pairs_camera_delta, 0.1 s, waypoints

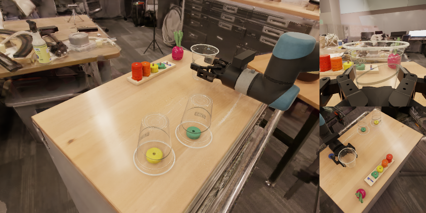R 144 -155 669, -70 -46 55, 72 -41 57, 74. Camera 349, 4 -79 -61

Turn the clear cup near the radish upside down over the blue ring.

position x=+55 y=-15 z=-40 rotation rx=-15.6 ry=-9.8 rz=+13.1
